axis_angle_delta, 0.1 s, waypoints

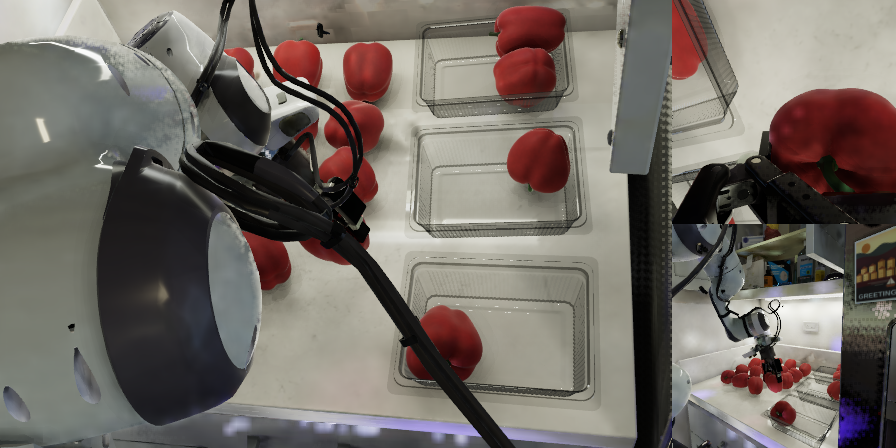R 494 -35 83, -10 -37 -93, 47 80 -37, 77. Camera -34 -200 848, 57 18 -80, 1 -98 -21

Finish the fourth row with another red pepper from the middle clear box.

position: 0.1 0.9 -2.6; rotation: 0.69 -0.39 0.61 1.4; gripper: 3.7
